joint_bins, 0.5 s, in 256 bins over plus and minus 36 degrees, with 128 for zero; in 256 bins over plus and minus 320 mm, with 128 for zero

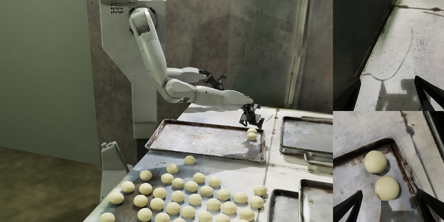R joints -21 -34 27 68 0 -29 47, 655 -287 85, 36 41 -84, 76 -65 1, 88. L joints -6 10 0 -97 0 40 1, 592 290 132, 77 6 -63, -4 -99 -14, 89. Torso joints -100. Base. Camera 62 -2170 881, 4 94 -34, 100 -4 0

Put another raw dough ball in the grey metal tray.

177 104 81 171 103 101 107 250 128 128 128 128 128 128 128 253 128 128 128 128
